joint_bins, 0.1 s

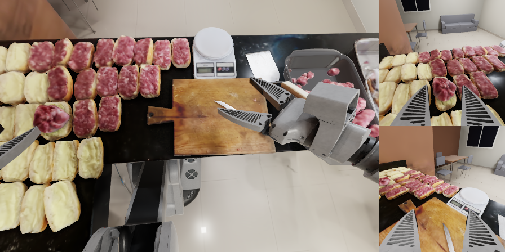R joints -128 -29 44 -134 26 -33 56, 401 -290 149, 68 57 -47, 64 -77 0, 119. L joints 170 44 -39 -162 -56 22 26, 344 267 131, 81 -10 -57, -14 -99 -3, 77. Camera 230 -134 494, 27 -6 -96, -8 -100 4

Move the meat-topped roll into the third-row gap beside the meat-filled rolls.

done
